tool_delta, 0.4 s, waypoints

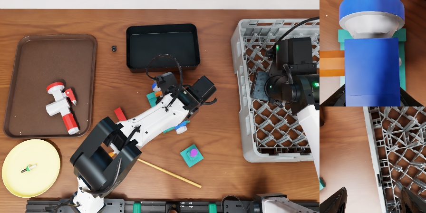R 277 661 290, 4 91 42, 98 4 -17, 53. L 25 825 308, -20 88 44, 92 1 40, 37. Camera 898, 0 94 34, 100 0 0

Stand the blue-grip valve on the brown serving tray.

R500500500500500500501 L527509458494504496463
